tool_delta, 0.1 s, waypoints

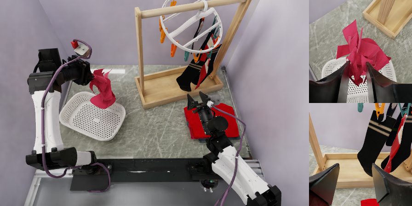R 208 658 454, -26 -23 94, 97 -1 26, 57. L -273 582 500, 42 52 74, 85 6 -52, 28. Camera 957, 2 85 52, 100 -2 0

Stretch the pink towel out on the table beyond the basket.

R447455466544493509502 L496569508461492519472
